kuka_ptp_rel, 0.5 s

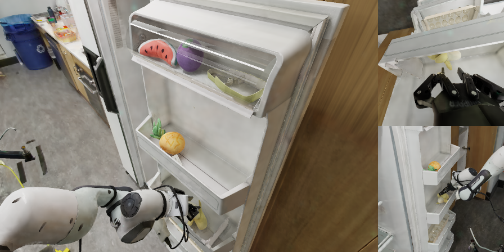R joints -15 29 10 -121 1 192 -1, 729 -60 96, 66 -1 -75, 10 99 7, 46. Camera 438 -421 915, 47 60 -65, 77 -64 -3

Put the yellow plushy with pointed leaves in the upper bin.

PTP_REL {A1 4.94, A2 3.87, A3 -4.68, A4 7.59, A5 0.29, A6 -8.46, A7 0.86}
GRIP(45.8)
